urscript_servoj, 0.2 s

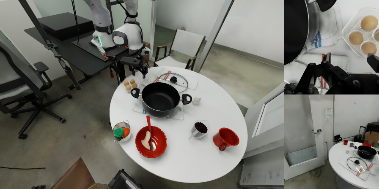R joints 2 40 -16 -152 -28 201 -81, 378 -71 114, 13 -5 -99, -98 -13 -13, 75. Camera 775 -556 631, -40 53 -75, 79 61 1
servoj([0.0333, 0.6999, -0.2848, -2.6502, -0.4843, 3.5168, -1.4060])
rq_move(28)

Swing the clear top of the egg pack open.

servoj([-0.0049, 0.6768, -0.2879, -2.6167, -0.5267, 3.4770, -1.4289])
rq_move(27)
